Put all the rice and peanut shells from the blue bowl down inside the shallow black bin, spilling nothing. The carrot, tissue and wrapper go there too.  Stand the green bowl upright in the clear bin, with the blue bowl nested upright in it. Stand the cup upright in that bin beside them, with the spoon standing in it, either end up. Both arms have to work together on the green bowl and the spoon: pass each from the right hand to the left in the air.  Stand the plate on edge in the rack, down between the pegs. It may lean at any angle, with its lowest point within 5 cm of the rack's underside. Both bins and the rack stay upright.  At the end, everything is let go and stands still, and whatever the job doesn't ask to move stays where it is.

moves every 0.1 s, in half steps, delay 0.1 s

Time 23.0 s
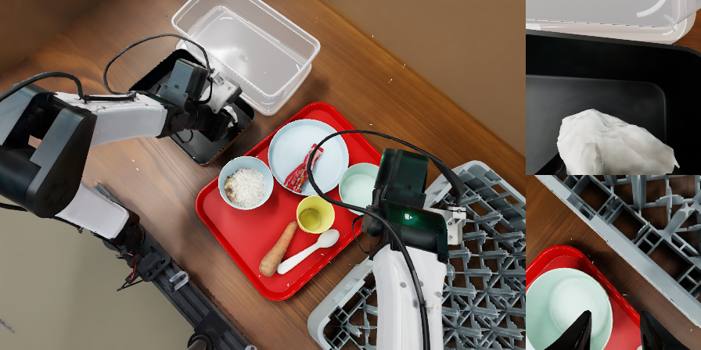C574 R564658277544589514490520403031 L484689341549583528572480433039

R455572523502520513500
R461570517499508513500
R460572509493502513500
R458578500487498513500
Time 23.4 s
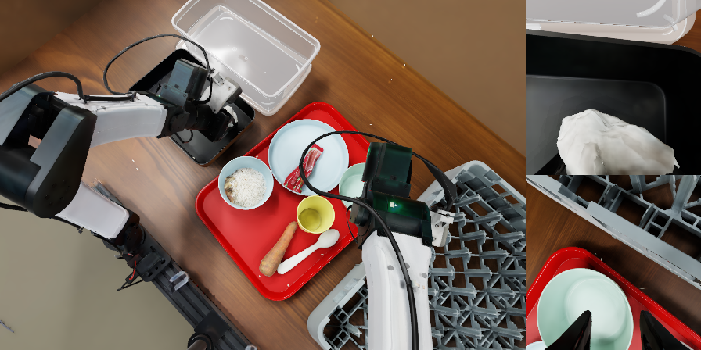C574 R563662280546588514476527407031 L484689341549583528572480433039

R458576500485494513500
R458574500485492513500
R459574502485492513500
R459576499485492513500
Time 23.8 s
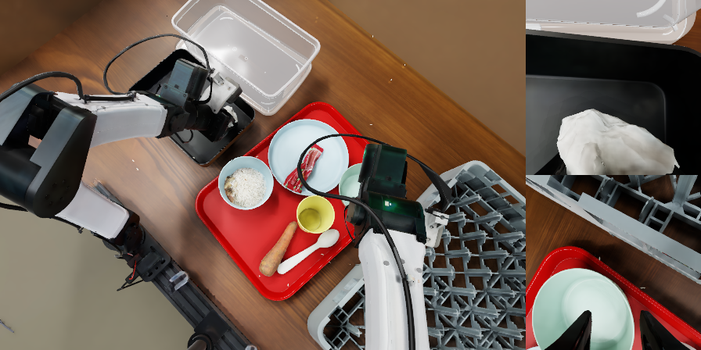C574 R563665281546588514473528408031 L484689341549583528572480433039

R458576498485490513500
R458568498485490513500
R458562498483490511500
R458560498485490513500
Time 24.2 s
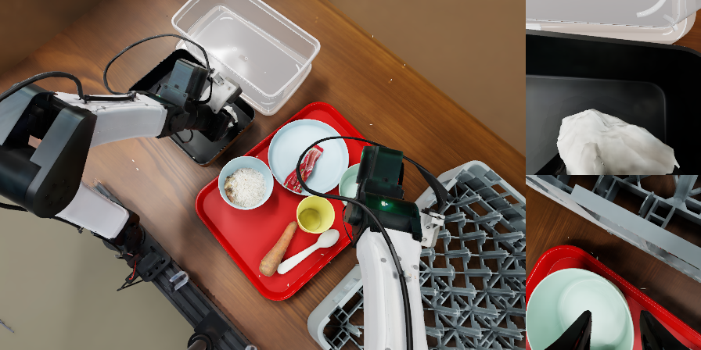C574 R563667281546588514473528408031 L484689341549583528572480433039

R458558498485490513500
R460556498485490513500
R460556498485490513500
R465550496486492511500
R476532496492496509500
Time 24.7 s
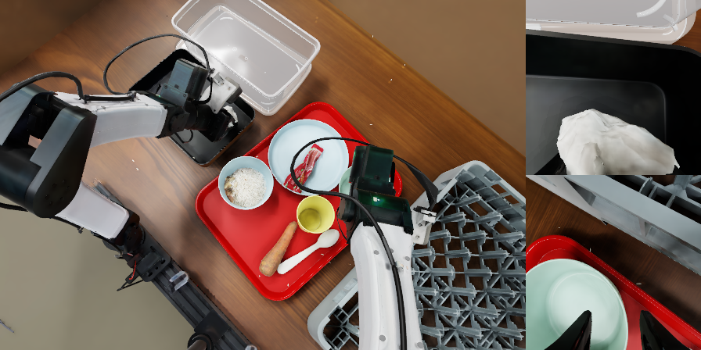C574 R560672281544589511475524406031 L484689341549583528572480433039

R486514497497498506500
R494504497
hold
hold
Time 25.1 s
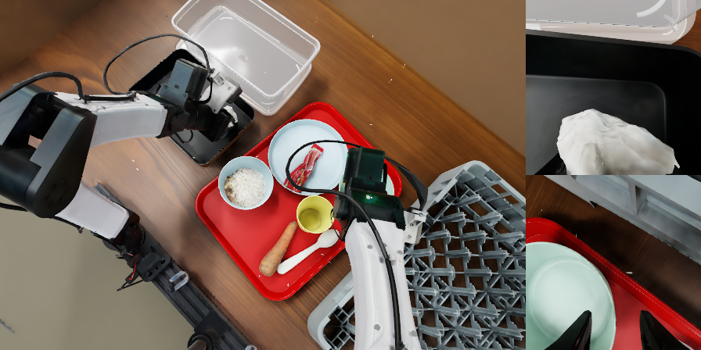C574 R557675281540591509476520405031 L484689341549583528572480433039

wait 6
R501496501
R501496501
R501496501
R501496501
hold
hold
hold
R504508510
R506520520
R507530521
R507538518
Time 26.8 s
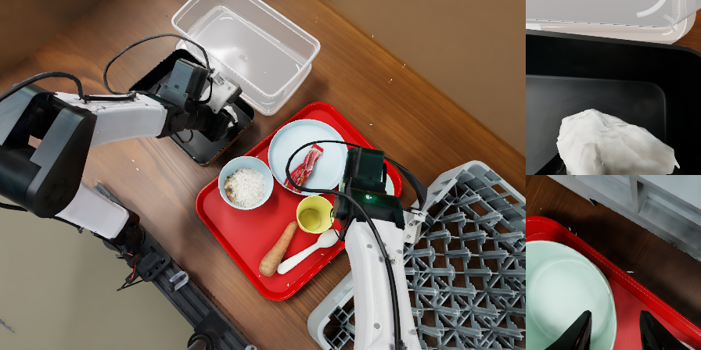C574 R557676281540591510476521405031 L484689341549583528572480433039

R507534515
R506530511
R504530507
R504528504
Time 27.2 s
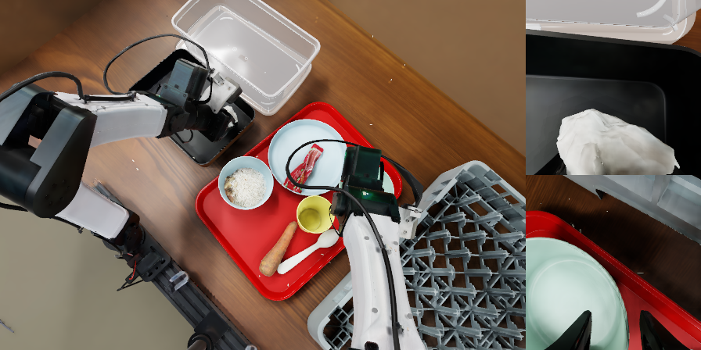C574 R558679284541591511476522406031 L484689341549583528572480433039

R503528503
R504530501
R504532501
R504530499
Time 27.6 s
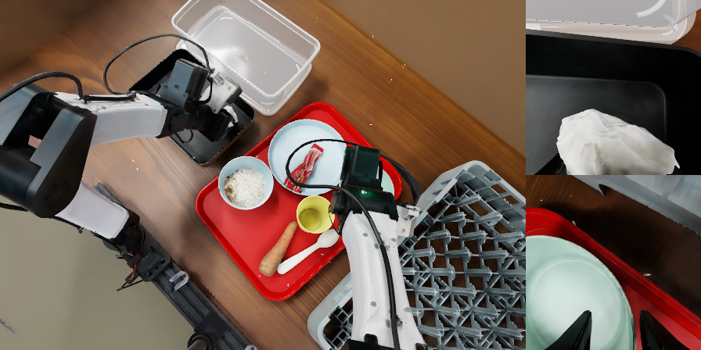C574 R558681285541591511476523406031 L484689341549583528572480433039

R501526496
R501520496
R503520497
R503518497
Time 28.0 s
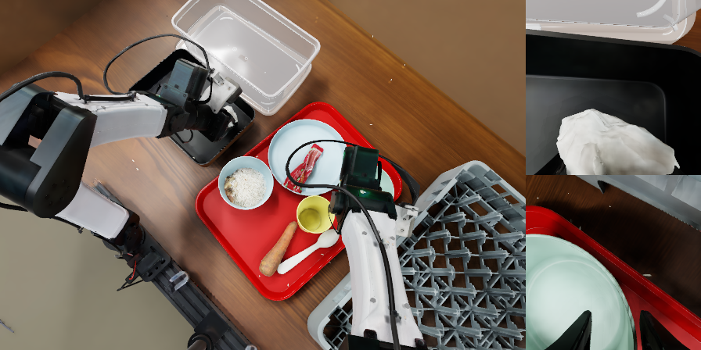C574 R558682285541591511476522406031 L484689341549583528572480433039

R503518497
R501516496
R500510497
R501504499
